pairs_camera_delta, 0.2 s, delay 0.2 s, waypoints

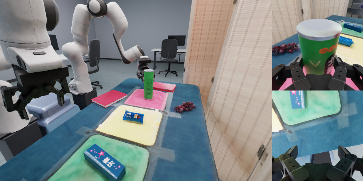R -275 58 375, -17 85 50, -59 32 -74, 85. L 86 -76 884, 19 71 -68, -98 8 -19, 58. Camera 425, 0 -92 -40

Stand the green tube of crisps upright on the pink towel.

R: position x=-1 y=-1 z=+0 rotation rx=-0.2 ry=-0.1 rz=+0.1 | L: position x=+1 y=+1 z=+0 rotation rx=-0.2 ry=+0.1 rz=-0.1 grip=-1
